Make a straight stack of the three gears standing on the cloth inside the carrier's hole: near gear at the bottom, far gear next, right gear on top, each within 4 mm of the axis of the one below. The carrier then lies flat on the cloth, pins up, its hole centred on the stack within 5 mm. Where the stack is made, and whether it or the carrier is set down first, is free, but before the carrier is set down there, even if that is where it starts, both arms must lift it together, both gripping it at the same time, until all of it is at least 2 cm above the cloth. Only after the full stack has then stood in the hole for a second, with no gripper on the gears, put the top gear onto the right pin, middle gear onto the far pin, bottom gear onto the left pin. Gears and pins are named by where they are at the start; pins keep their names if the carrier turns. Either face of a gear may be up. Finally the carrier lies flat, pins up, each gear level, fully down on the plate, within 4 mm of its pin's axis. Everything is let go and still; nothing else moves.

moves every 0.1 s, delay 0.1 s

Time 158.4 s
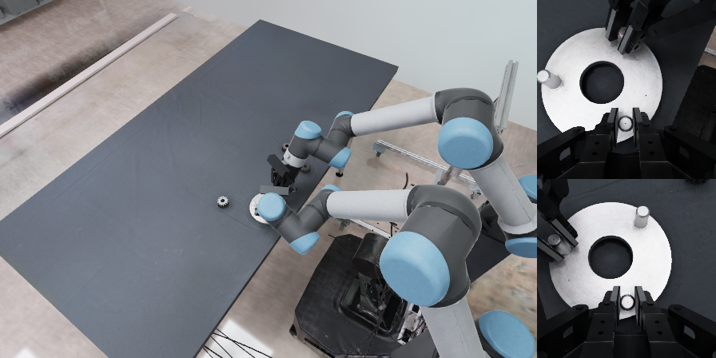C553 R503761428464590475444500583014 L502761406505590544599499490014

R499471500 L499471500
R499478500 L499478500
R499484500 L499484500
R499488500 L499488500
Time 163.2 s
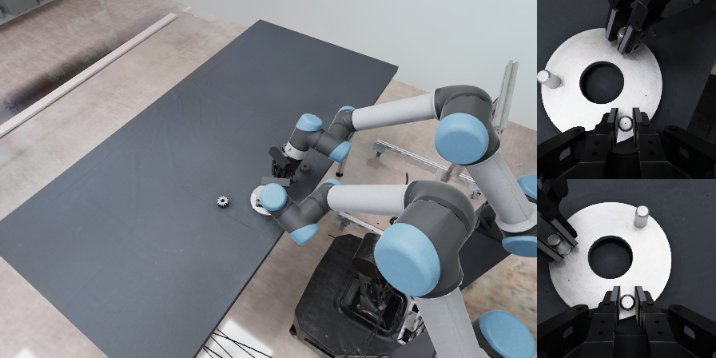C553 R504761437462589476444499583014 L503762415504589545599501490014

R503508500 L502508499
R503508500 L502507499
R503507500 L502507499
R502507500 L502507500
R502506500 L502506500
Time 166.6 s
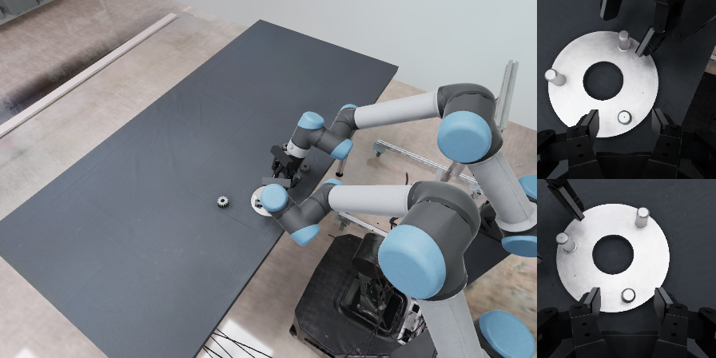C553 R507759438463590475444500583058 L503759413504589545599500490056

R511473508500500500520 L498475486499500500525
R507482505500501500510 L499484491500500500511
R504489503 L499491494500500500506
R502494502 L499496496
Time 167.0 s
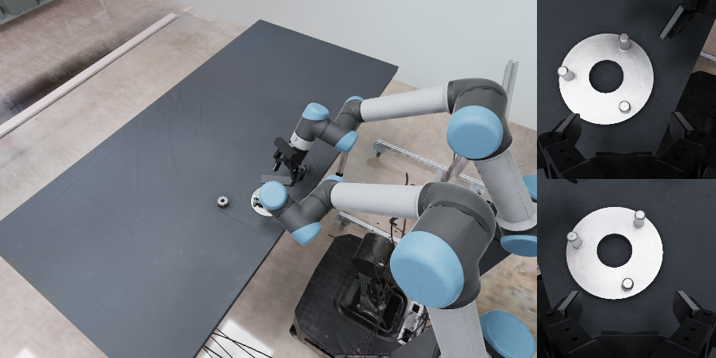C553 R509752440463590475444500583085 L503752410505590544599500490084

R502496502 L499499498
R501497501
R501498501
hold
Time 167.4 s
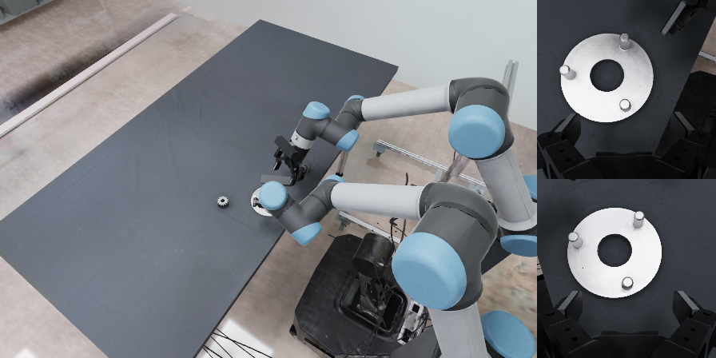C553 R510751440463590475444500583084 L503752409505590544599500490085

hold
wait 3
R501504532500503500500
R508513602500510500500
R508513600500509500500
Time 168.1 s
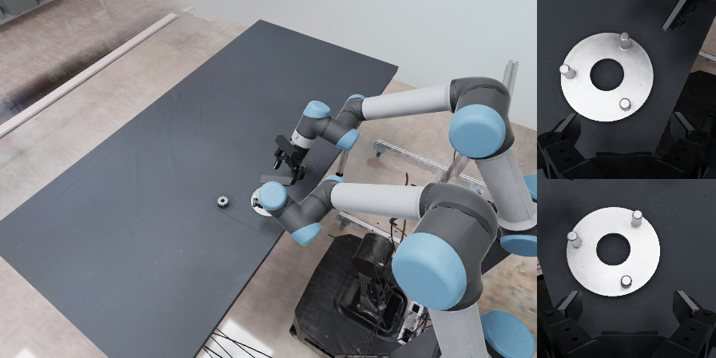C553 R510751443463590476445500584084 L503752409505590544599500490085

R521522656500515500500
R519519625500512500500
R525520626499512500500
R519516588499509500500
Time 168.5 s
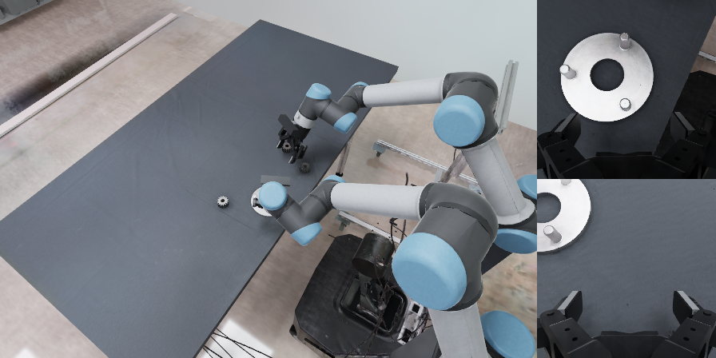C553 R513754473460590480454500589084 L503752409505590544599500490085

R514512558499506500500
R508509533500503500500
R504507516
R501506507
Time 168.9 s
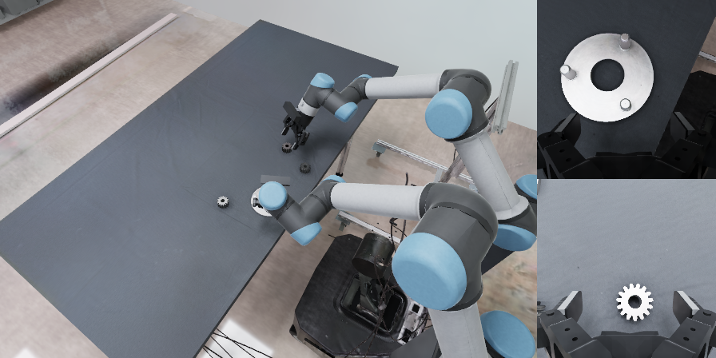C553 R517756490459590482460500591084 L503751409505589544599500490085

R500505503
R499504501
R499503500
hold
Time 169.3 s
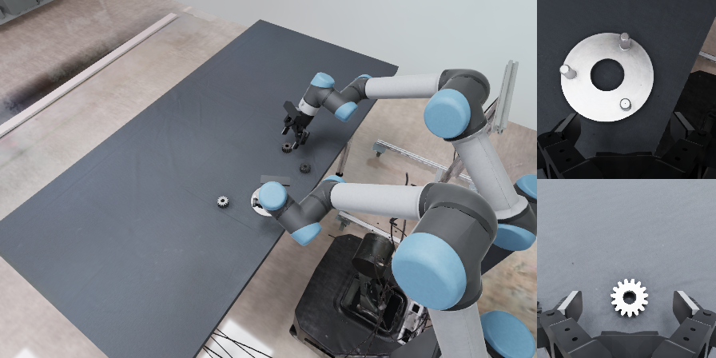C553 R517757491459590482460500591084 L503752409505590544599500490085

hold
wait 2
L501500502
L504502509499497500500
L508504520497494500500
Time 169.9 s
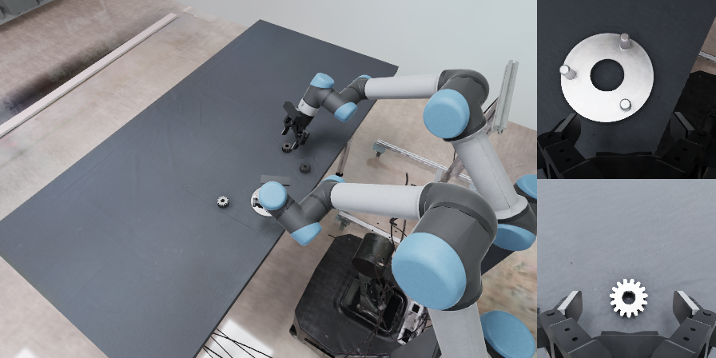C553 R517758492459590482460500591084 L503752409505590544599500490085

L513507533496489500500
L519509546495485500500
L525510558495481500500
L531511568495478500500
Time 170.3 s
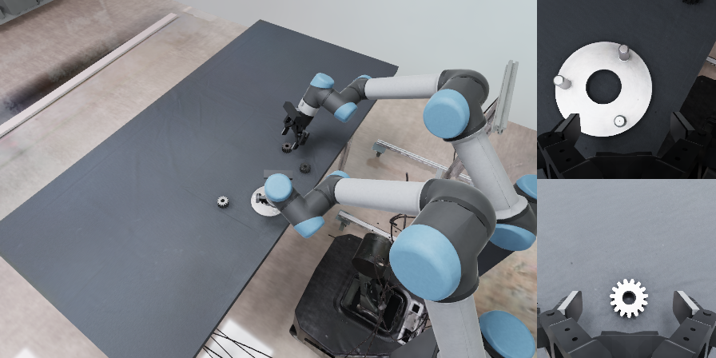C553 R517758492459590482459500591084 L506753416502591542600499498085

L537511576496475501500
L542510580498473501500
L547509582500472502500
L550507580502472502500
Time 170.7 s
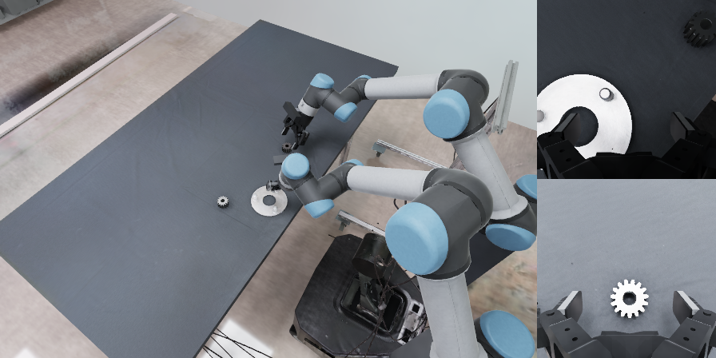C553 R517758491459590482459500591084 L514756434493592538598500517085

L551506576503473502500
L550504570504475502500
L546503561505477502500
L540502550505481501500
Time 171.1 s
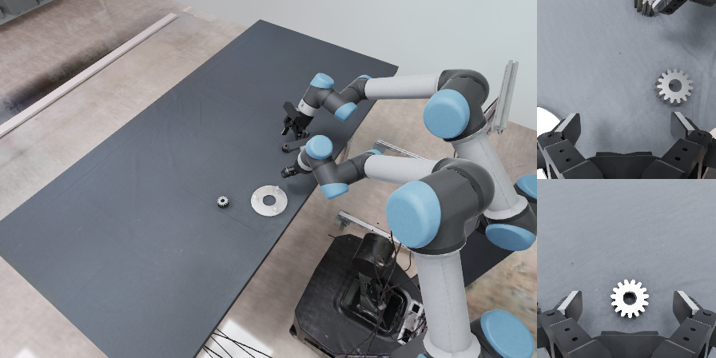C553 R517758491459590482459500591084 L525757452483591537592501539085

L530501536504486501500
L520500523503491500500
L511500513502495500500
L506500507
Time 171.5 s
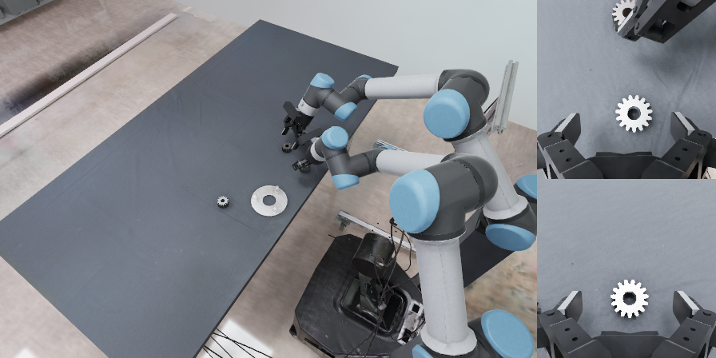C553 R517758491459590482459500591084 L533758462478590538586500551085

L502500503
hold
hold
hold
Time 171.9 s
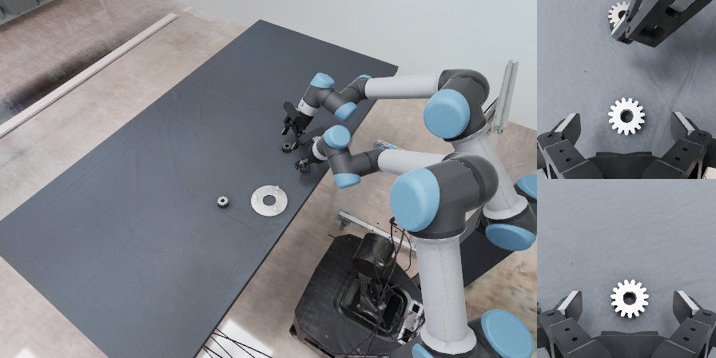C553 R517758491459590482459500591084 L534758463477590538585500552085

hold
L499504502500500500493
L498507505500500500493
L498511506500500500482
L497514507500500500482
L498515505500500500477
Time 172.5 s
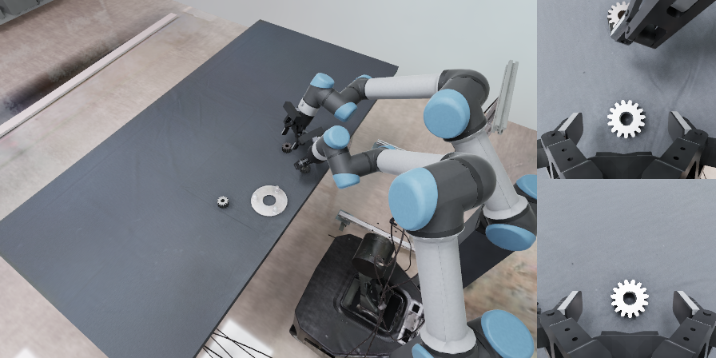C553 R517758491459590482459500591084 L534759464477590538585500552079

L498515504500500500480
L499513502500500500487
L499512501500500500491
L500508500
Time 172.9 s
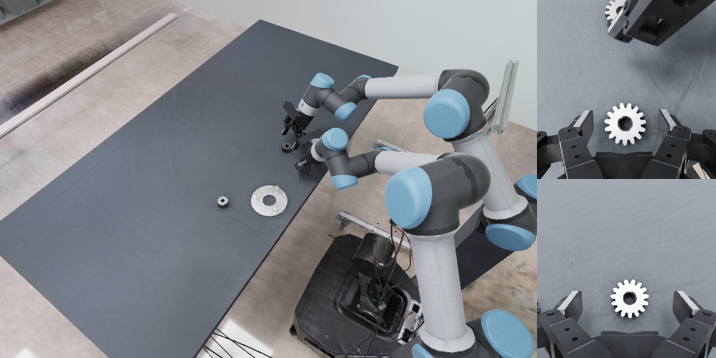C553 R517758491459590482459500591084 L534763465477590538585500552059

L500505500
L500503500
hold
L500501500500500500460
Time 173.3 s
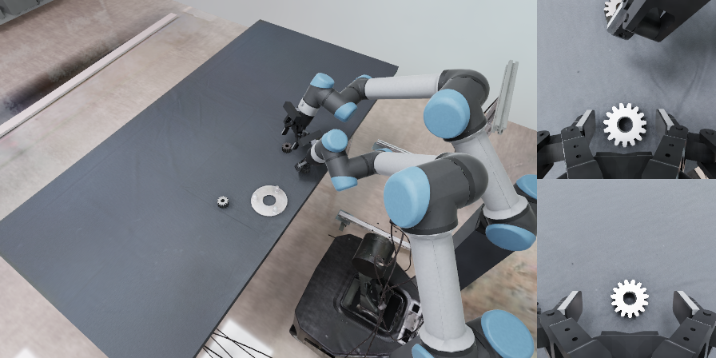C553 R517758491459590482459500591084 L533764466477590538585500552058

L500501500500500500460
L500501500500500500460
hold
L500500499500500500460
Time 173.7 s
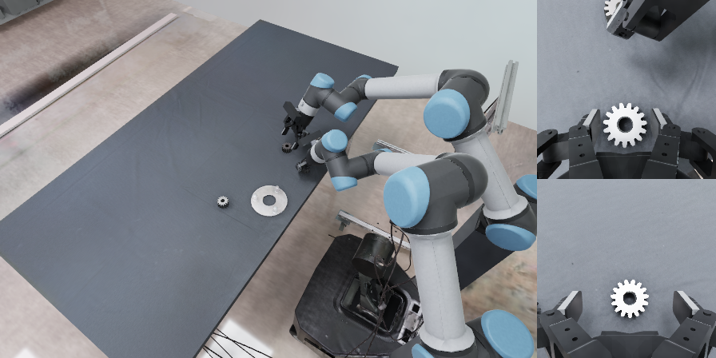C553 R517758491459590482459500591084 L533764466477590538585500552044

L500500499499500500461
L500500499499500500460
L500500499499500500460
hold
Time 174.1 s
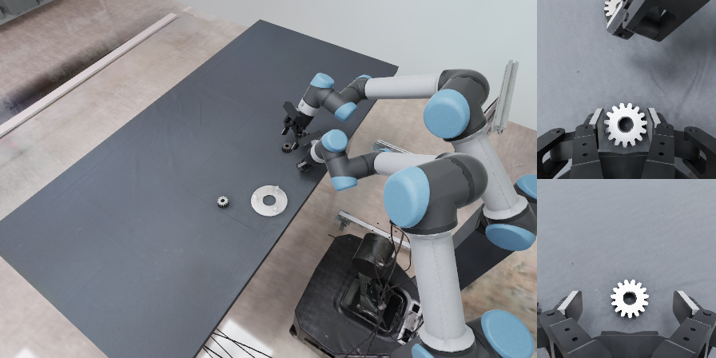C553 R517758491459590482459500591084 L533764466477590538585500552040

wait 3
L500491499
L500483499
L496468495
L491454491
